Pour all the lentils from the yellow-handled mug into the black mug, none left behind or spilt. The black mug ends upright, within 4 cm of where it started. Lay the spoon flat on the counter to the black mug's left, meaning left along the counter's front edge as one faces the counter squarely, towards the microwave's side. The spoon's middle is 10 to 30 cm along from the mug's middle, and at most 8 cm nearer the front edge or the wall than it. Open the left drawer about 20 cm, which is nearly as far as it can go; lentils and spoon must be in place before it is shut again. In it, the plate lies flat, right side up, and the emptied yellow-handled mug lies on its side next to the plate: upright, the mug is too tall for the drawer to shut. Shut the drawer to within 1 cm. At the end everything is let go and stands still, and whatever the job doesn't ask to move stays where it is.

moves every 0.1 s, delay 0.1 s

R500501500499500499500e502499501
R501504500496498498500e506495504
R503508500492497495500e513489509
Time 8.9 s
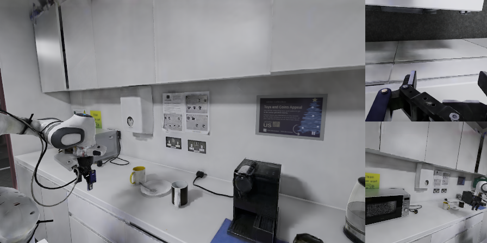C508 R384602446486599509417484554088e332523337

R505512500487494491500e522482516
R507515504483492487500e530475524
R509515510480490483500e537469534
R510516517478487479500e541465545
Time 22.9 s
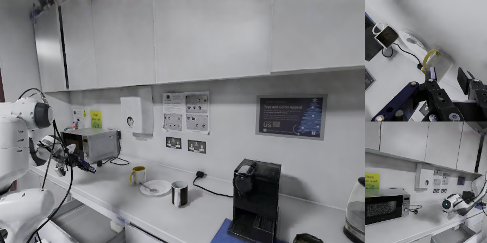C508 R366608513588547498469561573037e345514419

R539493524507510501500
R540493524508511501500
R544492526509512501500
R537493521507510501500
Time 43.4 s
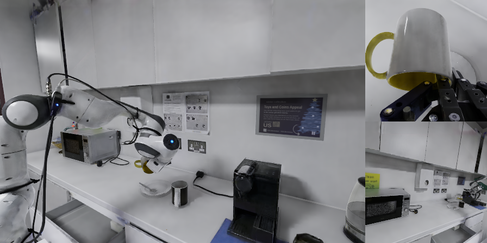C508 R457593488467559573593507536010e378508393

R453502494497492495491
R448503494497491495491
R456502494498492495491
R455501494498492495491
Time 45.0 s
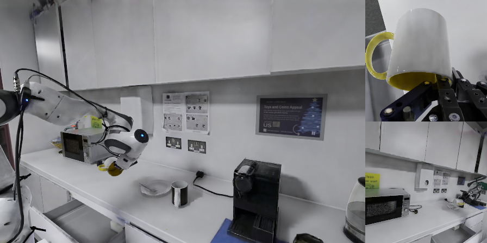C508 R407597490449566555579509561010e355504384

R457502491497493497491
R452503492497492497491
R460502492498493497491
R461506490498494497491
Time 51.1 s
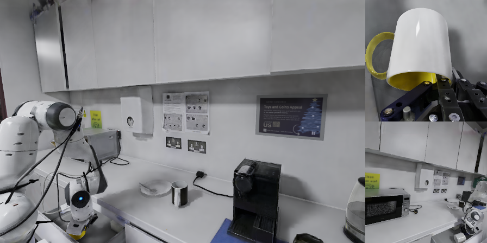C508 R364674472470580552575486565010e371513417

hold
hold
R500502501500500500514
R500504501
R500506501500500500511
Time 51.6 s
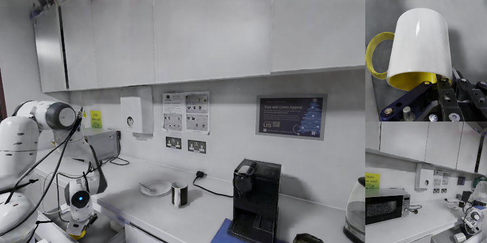C508 R364674472470580551575486565019e371513417

R500508502
R499509504500500501508
R498510504500500501511
R503502498500500501508
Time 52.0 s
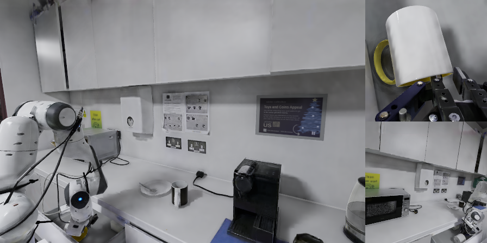C508 R365675471471581551574486565032e371513417

R509493492
R511475494501501506500
R513456497502502510500
R512435505502504515500
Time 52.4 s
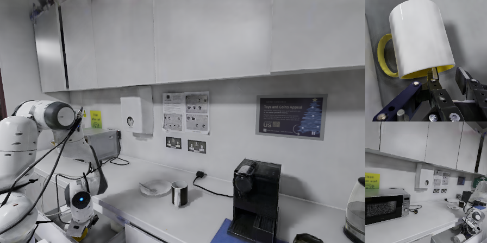C508 R367670469466580550574490566032e368510409

R511420508502505518500
R508412504498504518500
R507409499494503517500
R508411493489502514500
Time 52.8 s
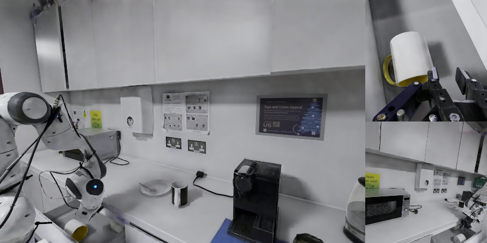C508 R371651472455575549576502565032e358506392

R510413489486501512500
R520419490485499507500
R530424494485498503500
R545433503486496497500
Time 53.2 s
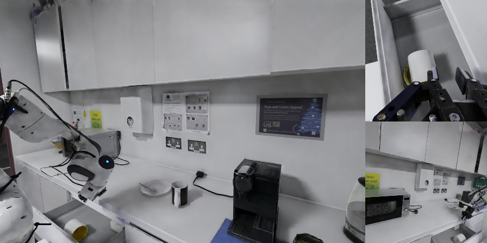C508 R375626470448576539573515567032e345506374

R556442509486495493500
R564451515487494490500
R568457518487493489500
R565470520488493490500
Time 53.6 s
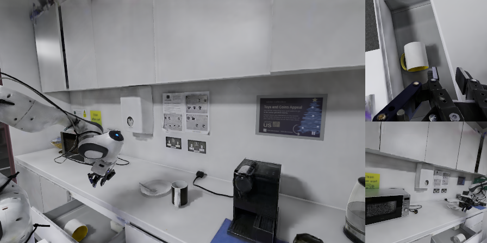C508 R390608473457585529570511571032e343506373

R561480521488494491500
R557488521489495492500
R544495517490496496500
R543499519490497495500
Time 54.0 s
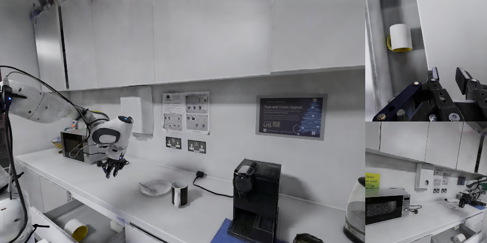C508 R406602479467592521566507575032e350505380

R545502520490497494500
R549503524490496492500
R542504521491498494500
R543510524492498493500
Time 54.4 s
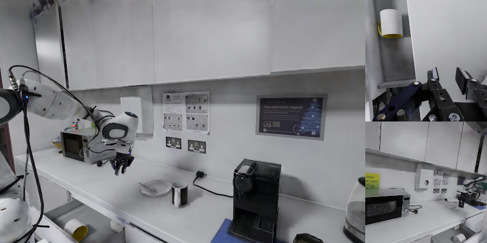C508 R414601483473595515563506577032e356505386

R546515526492498492500
R550518530492498490500
R542517527493499492500
R543519529494499492500
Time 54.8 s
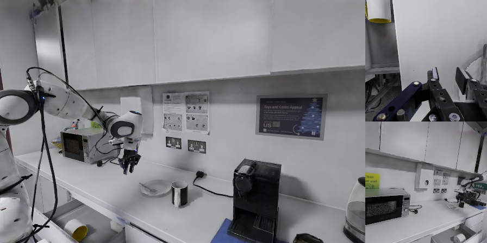C508 R425604490483598509560503580032e364505393

R543520529494499491500
R543520529494499491500
R540520528494499492500
R535519526495499494500
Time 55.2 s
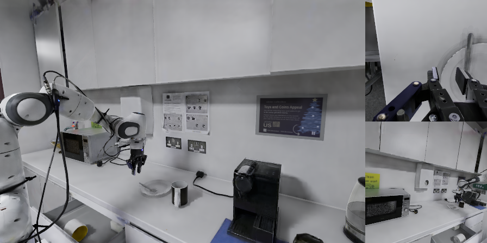C508 R433607495491599505558501582032e369507399

R531517523496500495500
R527515520496500495500
R524514517497501496500
R521512515497501496500
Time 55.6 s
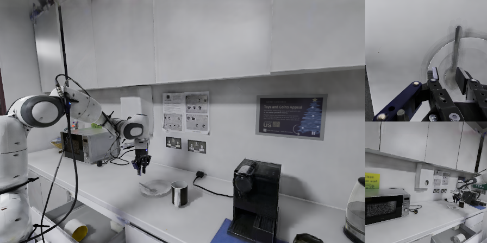C508 R439609500496600503556500583032e374509404

R520512514497501497500
R519512513497501497500
R519512512497502497500
R519513512497502497500
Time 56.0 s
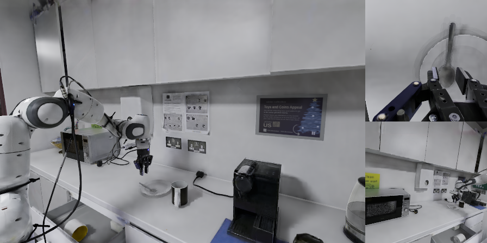C508 R441610502498600502555499583032e376510406

R516512510498502498500
R514511508
R513510506
R512510506
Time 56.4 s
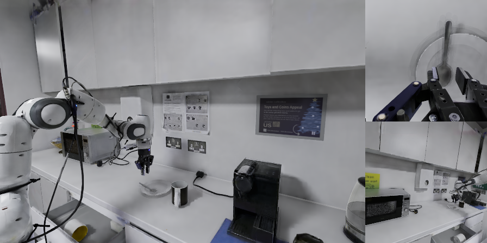C508 R442611502499600502555499584032e377511407

R512509505
R510509505
R508507504
R505504502
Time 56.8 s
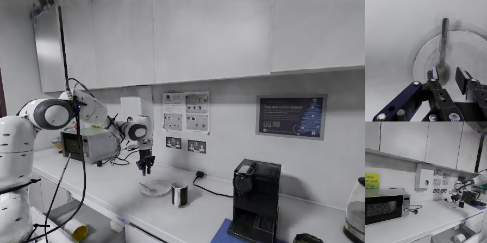C508 R445613504500600500556500583032e379512409

R503500500
R501498498
R499497497
R498498497
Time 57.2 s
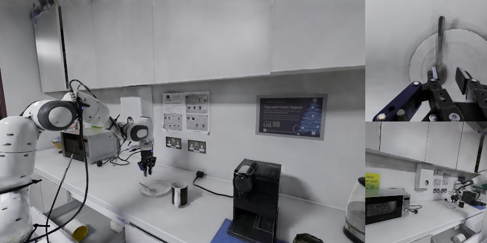C508 R446614505500600500557500582032e380512410

R497498497
R497498497
R497498497
R497498497
R497498497
R497499497
R498500497
R498501497
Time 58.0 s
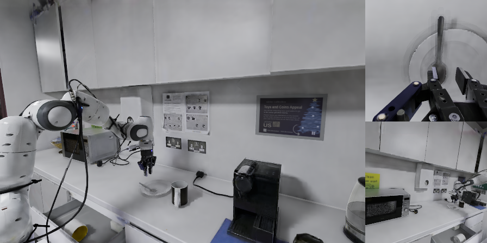C508 R446613505500600501557499582032e379512410

R498501497
R499501498
hold
hold
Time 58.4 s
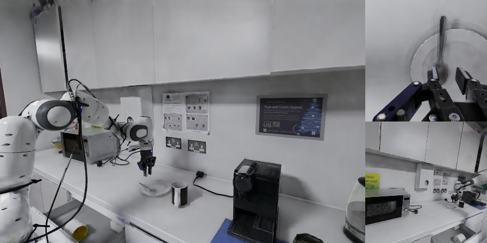C508 R445613504500600500557500582032e379512409

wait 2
R499514502
R498528503
R498538504500499500495
R501541508501499499495
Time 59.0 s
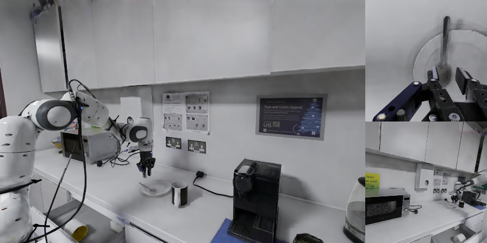C508 R444619502499600499556501583028e380513410

R502539510
R503531510
R504525510
R504521510
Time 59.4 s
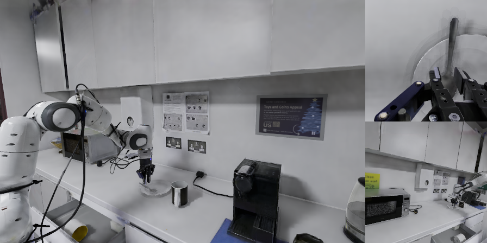C508 R443627503499600499556501583026e382514412

R504518510
R503516510
R503515509
R503515509
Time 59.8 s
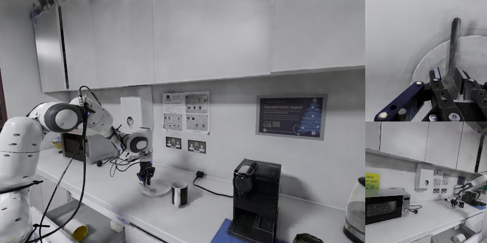C508 R443630503499600499555501583026e383515413

R503516509
R503516509
R504513509
R504511509
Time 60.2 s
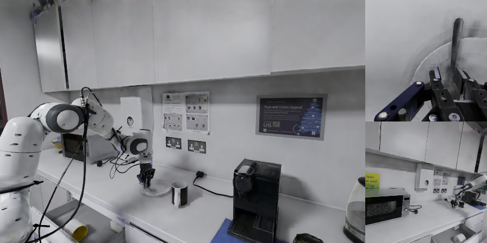C508 R443632503499600499555501583026e383515414

R504508509
R504507509
R504507509
R504507509
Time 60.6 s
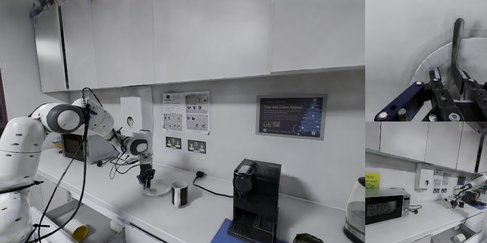C508 R444633503499600500555501583026e384515414

R503506507
R503504505
R502504504
R502504503
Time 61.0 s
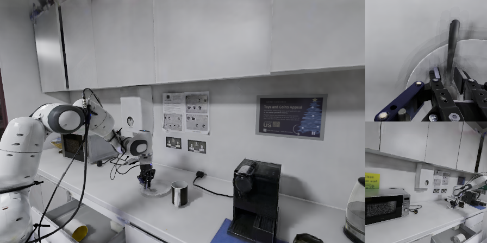C508 R444633504501600500556499583026e384516415

R502504503
R501504502
R501504502
R501503501
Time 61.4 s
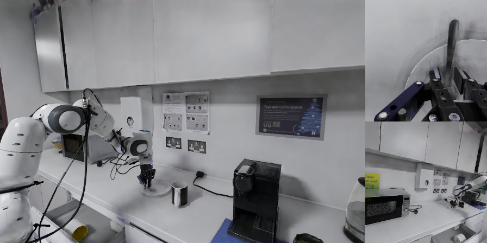C508 R444634505501600501556499583026e384516415

R500503500
R499503500
R498502499
R498502499
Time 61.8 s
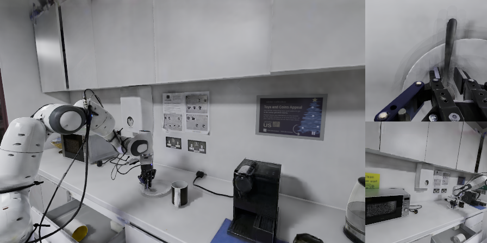C508 R445634505501600501556499583026e384516415

R498502499
R498502499499500501474
R498502499499500501474
R498502499499500501477
R498501499499500501487
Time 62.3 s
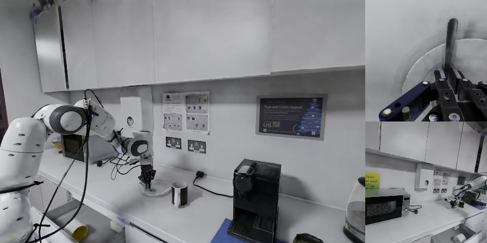C508 R445634505501600500556499583009e384516416

R498500499499500501491
R498500499499500501491
R498500499499500501491
R498500499
R498500499
R498500499
R498500499
R498489499
R498478499
R498467499
R499456498
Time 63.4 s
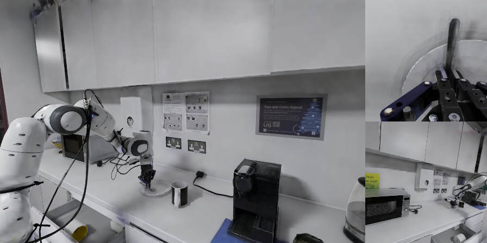C508 R445632506500600500556500583009e384516415

R499460496
R497468495
R496477493
R495482493
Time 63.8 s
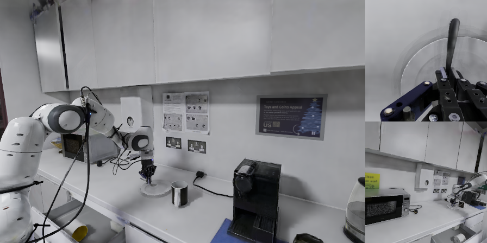C508 R446627507501600500556500583009e383516415

R495484493
R495484493
R496485494
R497488496
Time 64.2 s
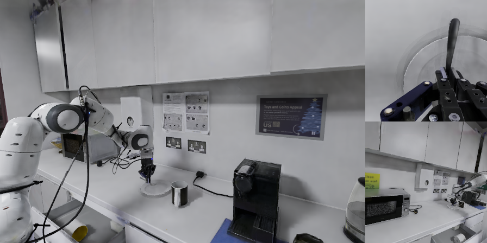C508 R445624506500600499556501583009e382515414

R498494497
R498499498
R499503499
R499505499
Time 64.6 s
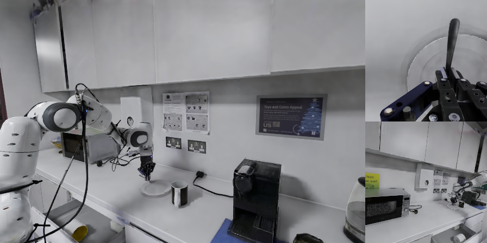C508 R444622505500600499557501582009e381514413

R500504499
R501503500
R501501501
R502501502
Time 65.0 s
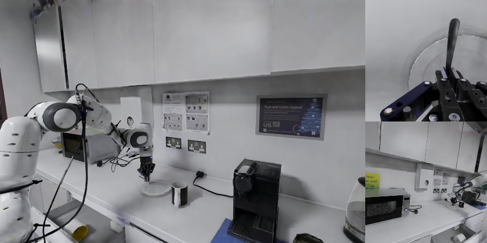C508 R444623505499600499556501583009e381514413

R502501502
R502501502
R502501502
R502501502
R502501502
R501501502
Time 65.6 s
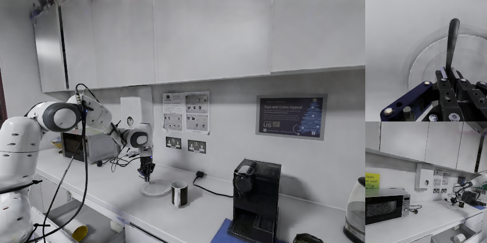C508 R444623505500600499556501583009e381514413

hold
hold
hold
hold
hold
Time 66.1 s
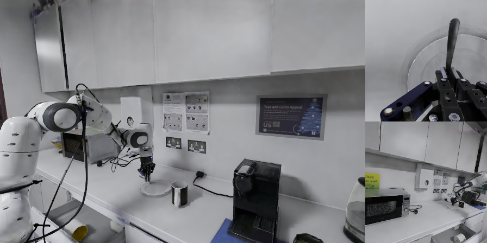C508 R444623505500600500556500583009e381514413

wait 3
R495499498500505499491
R489499496499510498491
R482498493497517497491
R475496490496522496491
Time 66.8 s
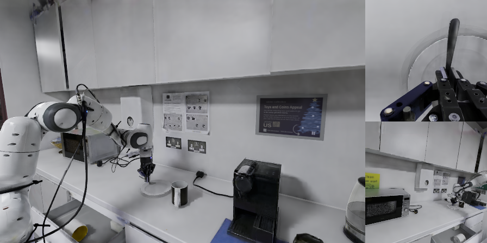C508 R442624505499600499563501578009e380514412

R472493487495525495491
R472491483494526494491
R472490480493526493491
R473490478492526493491
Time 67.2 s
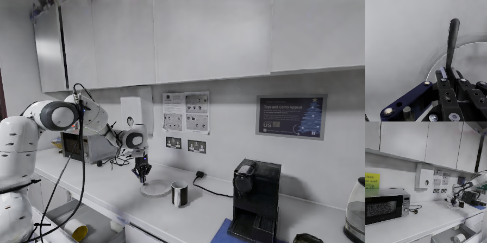C508 R435624504501600496578501563009e378513412

R474500477492525494491
R477509478492523494491
R484510481494518495491
R491513484495513496491
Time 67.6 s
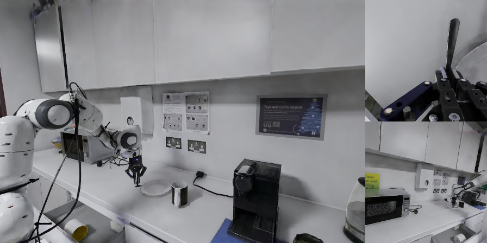C508 R427628500502599490590502543009e375511411

R497512488496509496491
R500511491497506496491
R502511495498505496491
R503511497499503496491
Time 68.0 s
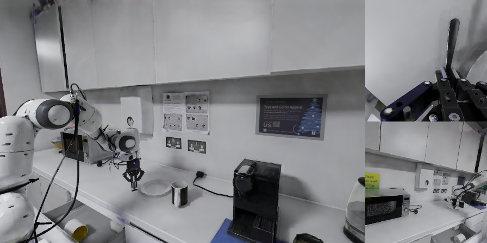C508 R425631498502599488592503539009e375512411

R503511499499503496491
R503508499499502496491
R503507499498502496491
R504507499498502496491
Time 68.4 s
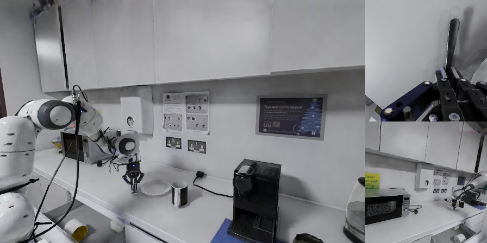C508 R425634498502599488592503539009e375512412

R504508499499502496491
R504506499499502496491
R504504499499502496491
R504501499498502496491
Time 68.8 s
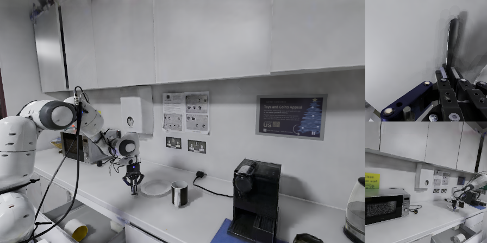C508 R425636498502599488592503539009e376512413

R503500499499502496491
R503499499499502496491
R503499499499502496491
R502499499499502497491
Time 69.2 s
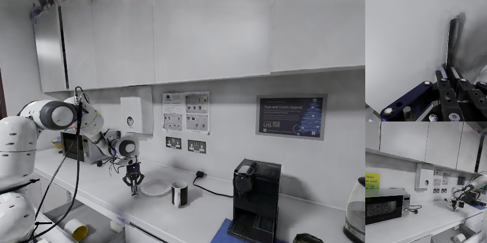C508 R426636498504599488593501538009e376513413

hold
hold
hold
hold
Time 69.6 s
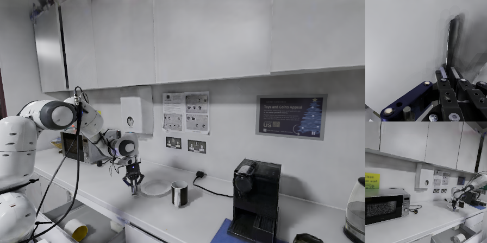C508 R426636498505599487593500537009e376513413

hold
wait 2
R500499500500500500514
R500499500500500500512
R500499500500500500512
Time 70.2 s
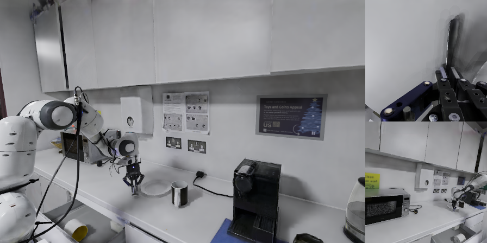C508 R426636498505599487593500537018e376513413

hold
hold
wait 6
R500482500498496501500
R500464499495492502500
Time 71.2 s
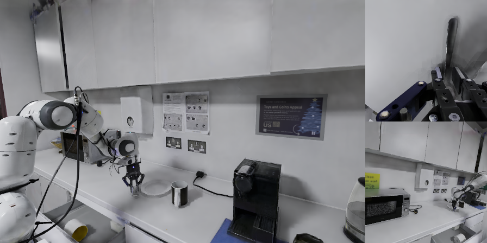C508 R426636498506599487593499537021e375512413

R499451500491485504505
R498445501488480506505
R497458504486477508500
R498475505485475508500
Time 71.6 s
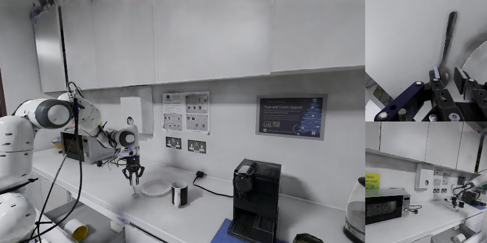C508 R426620497506597478585507552027e374512412

R499490507484474509500
R500500509484474509500
R501505511483474510500
R501505512483474510500
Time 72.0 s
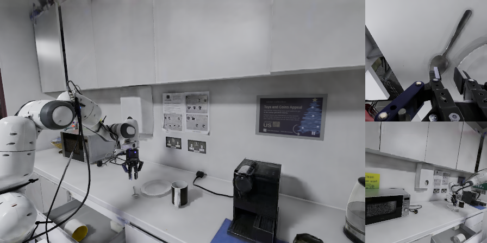C508 R425617497507594467572518567027e375514415

R501503513483474510500
R501502513484475510500
R501500512484475511500
R501500512483475511500
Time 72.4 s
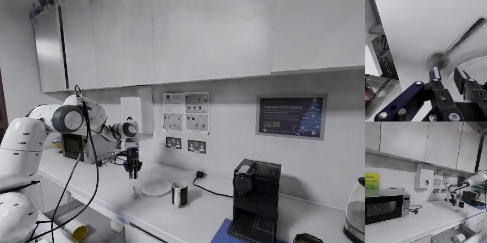C508 R425616499511589456552533579027e377518423

R501500512483475511500
R501501512483475510500
R500502512483475510500
R500502511483475510500
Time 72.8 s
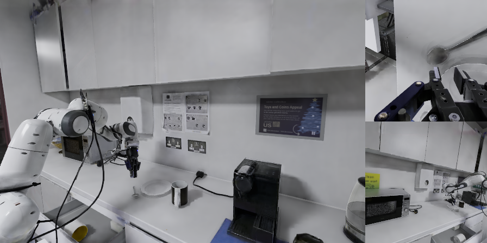C508 R425615501518582446530548583027e378523429

R501502512483475511500
R501503512483475511500
R503504514483475511500
R503506515482476511500
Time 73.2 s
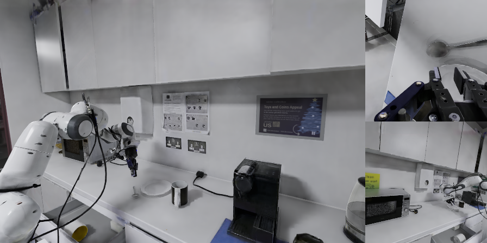C508 R426614504528575440507561579026e378527435

R504508516482476511500
R505510517482476510500
R506512518482476510500
R506513519482476510500
